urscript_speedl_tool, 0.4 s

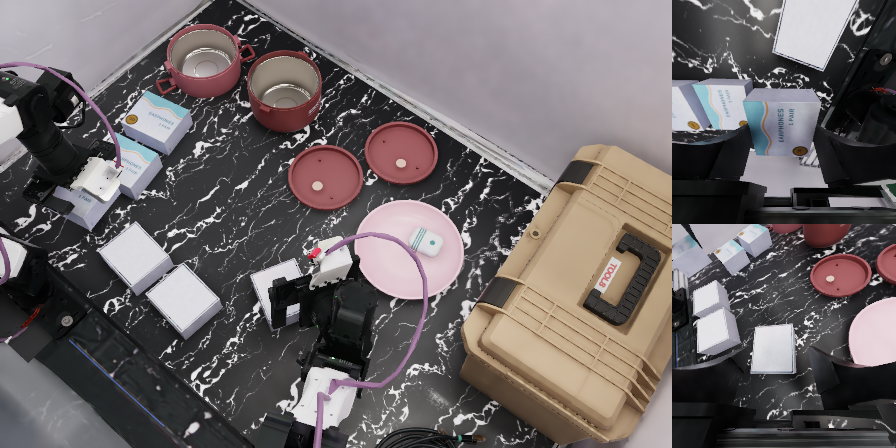R -31 1042 420, -44 35 83, 90 19 39, 92. L -419 1028 585, 28 95 -15, -47 0 -88, 89. Camera 1131, 3 89 45, 100 -3 0

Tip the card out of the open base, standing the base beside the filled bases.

speedl(in_tool([-0.040, -0.020, 0.009, 0.00, 0.00, 0.00]), a=5) # right
rq_move(0) # right
speedl(in_tool([-0.019, 0.001, 0.063, 0.00, 0.00, 0.00]), a=5) # left
rq_move(23) # left
